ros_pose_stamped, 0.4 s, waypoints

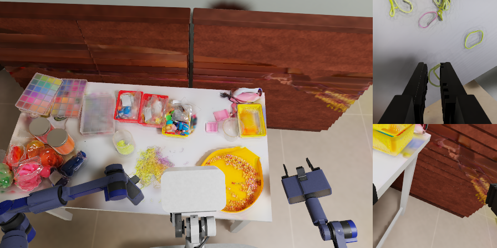R 434 -425 99, 92 1 -38, 14 -94 31, 82. L 364 226 58, 0 1 -100, -71 -70 0, 9. Camera 79 13 1216, 44 -1 -90, -4 -100 0
right_pose: {position: {x: 0.4341, y: -0.4249, z: 0.0988}, orientation: {x: 0.819, y: 0.145, z: 0.548, w: 0.094}}
right_gripper: {position: 0.0820}
left_pose: {position: {x: 0.3641, y: 0.2262, z: 0.0578}, orientation: {x: -0.923, y: 0.386, z: 0.004, w: 0.004}}
left_gripper: {position: 0.0091}

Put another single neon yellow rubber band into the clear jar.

right_pose: {position: {x: 0.4341, y: -0.4249, z: 0.0988}, orientation: {x: 0.819, y: 0.145, z: 0.548, w: 0.093}}
left_pose: {position: {x: 0.5021, y: 0.2471, z: 0.1145}, orientation: {x: -0.917, y: 0.397, z: 0.020, w: 0.019}}
left_gripper: {position: 0.0000}
